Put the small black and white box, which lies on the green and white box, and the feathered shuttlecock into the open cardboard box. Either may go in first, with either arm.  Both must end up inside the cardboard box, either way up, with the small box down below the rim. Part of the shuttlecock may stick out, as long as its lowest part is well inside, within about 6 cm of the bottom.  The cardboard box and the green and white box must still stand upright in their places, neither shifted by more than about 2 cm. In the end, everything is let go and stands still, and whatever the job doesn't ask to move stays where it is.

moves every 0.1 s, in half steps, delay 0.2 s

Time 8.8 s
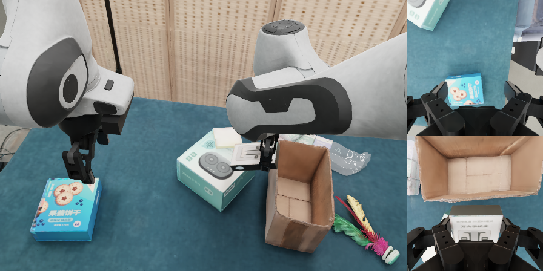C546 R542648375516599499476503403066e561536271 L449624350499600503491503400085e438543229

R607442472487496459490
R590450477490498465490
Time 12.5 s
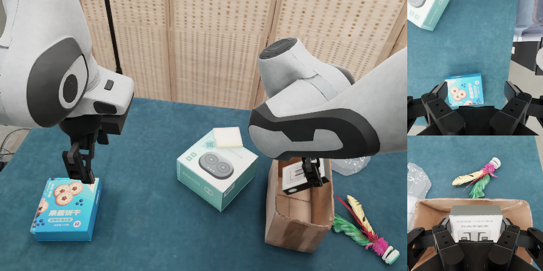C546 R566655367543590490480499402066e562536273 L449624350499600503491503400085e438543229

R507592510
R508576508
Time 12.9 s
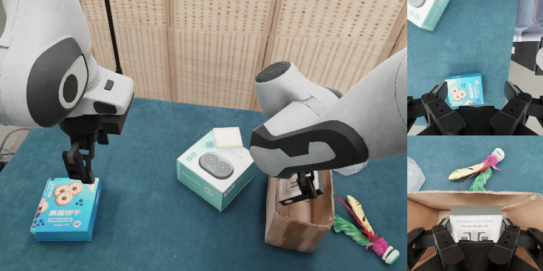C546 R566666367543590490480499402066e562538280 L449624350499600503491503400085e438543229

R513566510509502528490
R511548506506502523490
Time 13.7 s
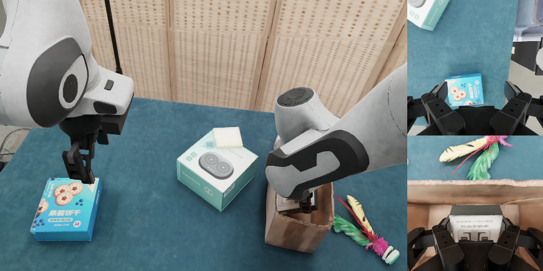C546 R567681367528596494479500402066e564541286 L449624350499600503491503400085e438543229

R504524507503498517490
R504522507503498514490
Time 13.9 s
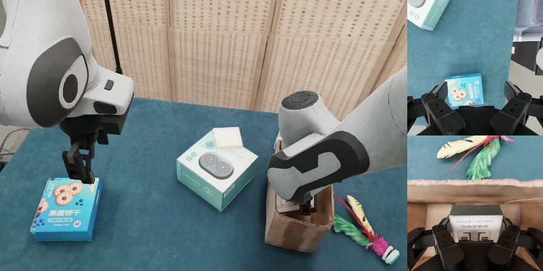C546 R567683367526596494479500402066e564541287 L449624350499600503491503400085e438543229

R504520507503498514490
R504514507503498511490
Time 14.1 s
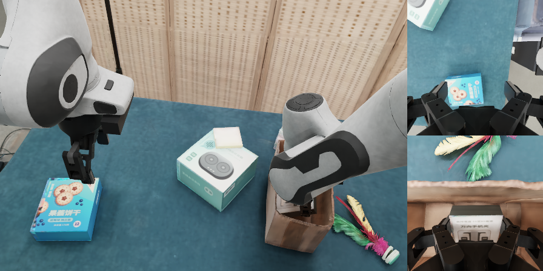C546 R567684367523597495480500402066e565541288 L449624350499600503491503400085e438543229

R504508507503500508490
R504504507503500506490
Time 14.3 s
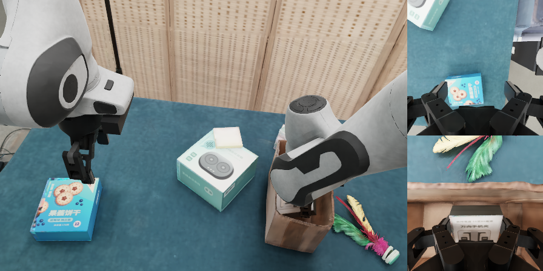C546 R567686367521598495480499402066e565542288 L449624350499600503491503400085e438543229

R504502507503500506490
R504500507503498506490
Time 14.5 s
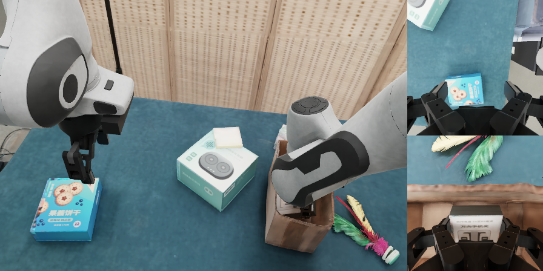C546 R567686367521598495480499402066e565542289 L449624350499600503491503400085e438543229

R504500507503498506490
R504500504
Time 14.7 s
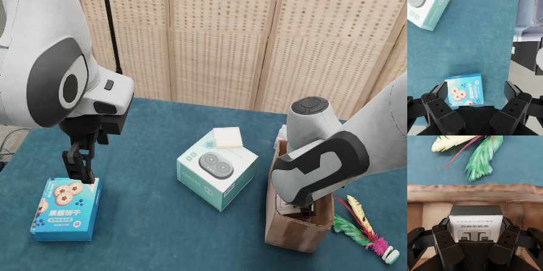C546 R567686367521598495480500402066e565542289 L449624350499600503491503400085e438543229

R503500503
hold
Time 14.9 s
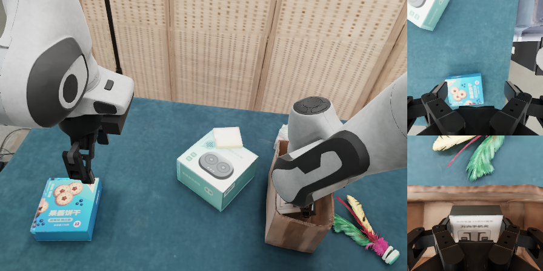C546 R568686368520598496480500402066e566542289 L449624350499600503491503400085e438543229

hold
hold
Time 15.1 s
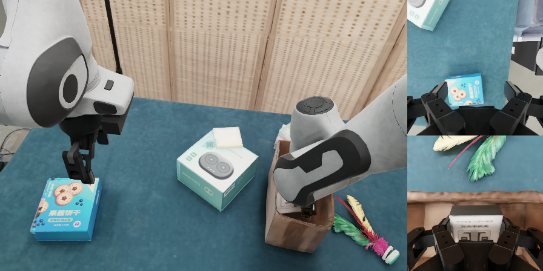C546 R568686368519598496480500402066e566542289 L449624350499600503491503400085e438543229

hold
R500500500500500500519
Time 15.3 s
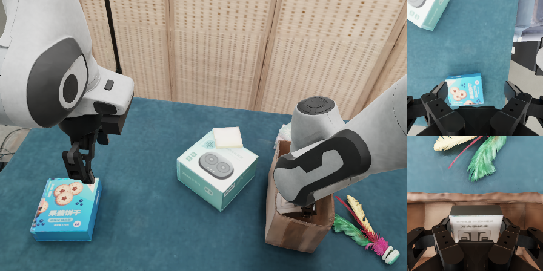C546 R568686368519598496480500402066e566542289 L449624350499600503491503400085e438543229

R500500500500500500519
R500500500500500500519
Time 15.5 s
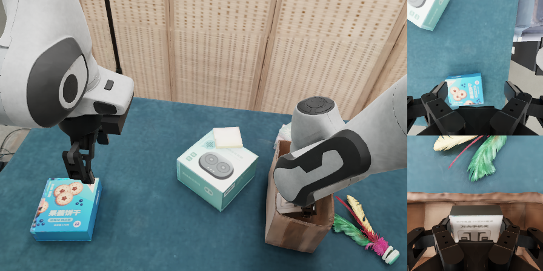C546 R568686368519598496480500402066e566542289 L449624350499600503491503400085e438543229

R499500499500500500513
R499500499500500500505
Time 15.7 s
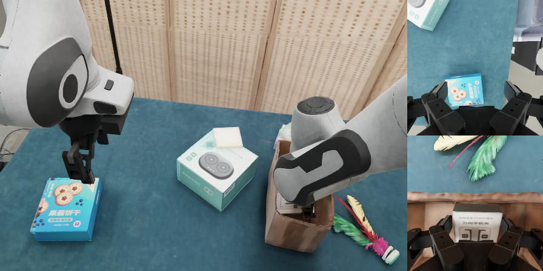C546 R568686368519598496480500402080e566542289 L449624350499600503491503400085e438543229

hold
hold
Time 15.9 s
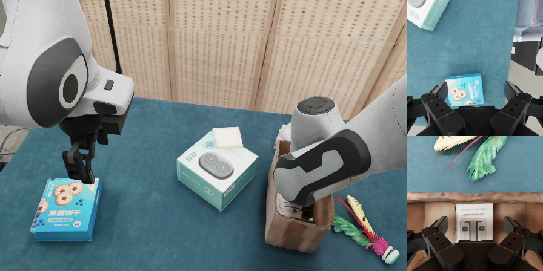C546 R568686368519598496480500402085e566542289 L449624350499600503491503400085e438543229

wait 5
R500468500
R500434500
R500386500
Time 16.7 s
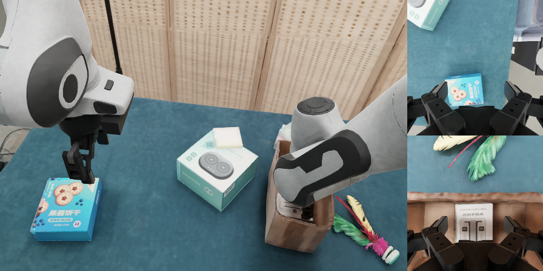C546 R568686368518598496480500402085e566541288 L449624350499600503491503400085e438543229

R501348496
R503322494
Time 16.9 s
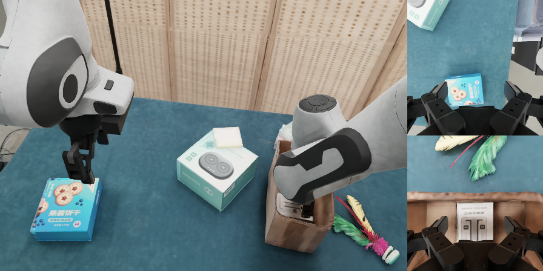C546 R568682368517598497480500402085e566540285 L449624350499600503491503400085e438543229

R506312492
R525318486494506494500
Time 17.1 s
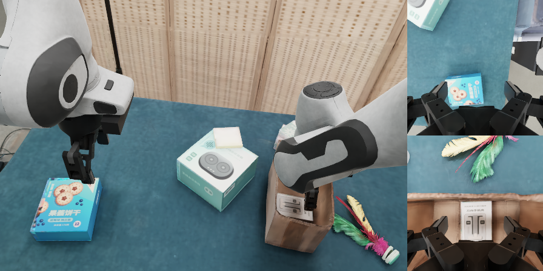C546 R568671369518598497480501402085e565538277 L449624350499600503491503400085e438543229

R544328479490514493500
R583382470483528489500
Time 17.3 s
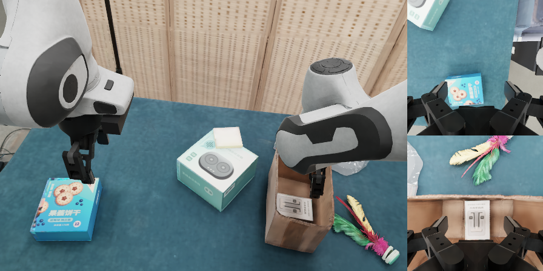C546 R568657369518598497480501402085e565535269 L449624350499600503491503400085e438543229

R620432467480540486500
R641500463476550482500
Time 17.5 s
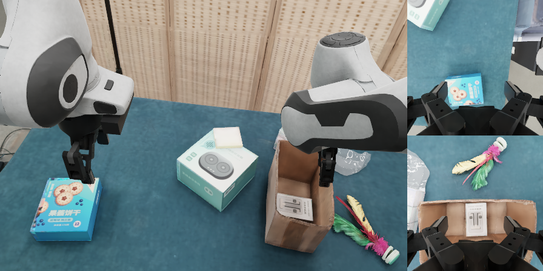C546 R572646367520598494476499403085e565534263 L449624350499600503491503400085e438543229

R650548463473556476500
R636590463473558470500
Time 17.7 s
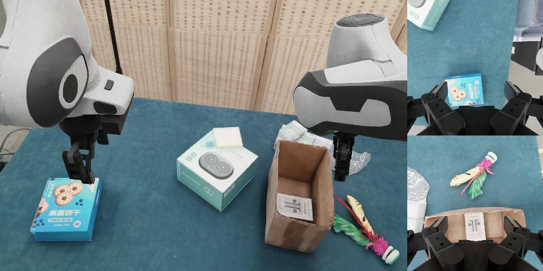C546 R581643364521597488465496406085e566534262 L449624350499600503491503400085e438543229

R620614467473556467500
R593622472475552466500
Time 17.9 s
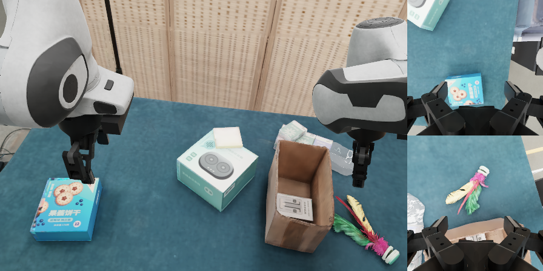C546 R591648360523595480452493412085e568535266 L449624350499600503491503400085e438543229

R576622477476548465500
R558610484480542466500
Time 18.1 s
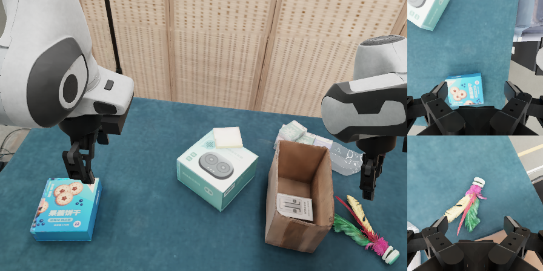C546 R598657356525592470441491420085e569536273 L449624350499600503491503400085e438543229

R549600490483538466500
R542586494486532469500
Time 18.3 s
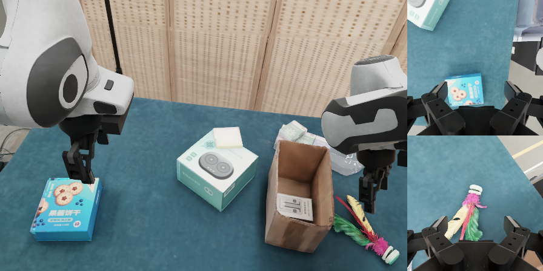C546 R602666354528588462432491427085e571539281 L449624350499600503491503400085e438543229

R538576496490528470500
R534564500490524473500
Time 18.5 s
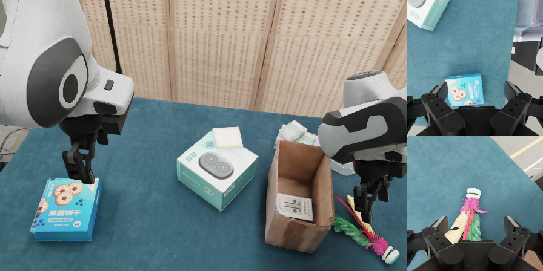C546 R604674352529585457425492434085e572542288 L449624350499600503491503400085e438543229

R531556500491520475500
R527534507494514477500
